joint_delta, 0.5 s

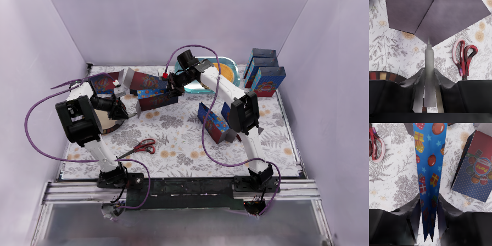R joints 37 132 125 -49 -46 -55, 376 110 167, -12 80 -59, 96 24 13, 23. L joints 23 102 71 -74 53 91, 285 302 109, 17 -80 -57, -89 -37 26, 17. Camera -220 27 942, 49 0 -87, 2 -100 1

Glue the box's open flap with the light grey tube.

R500500500500500500477 L500555504503498506483
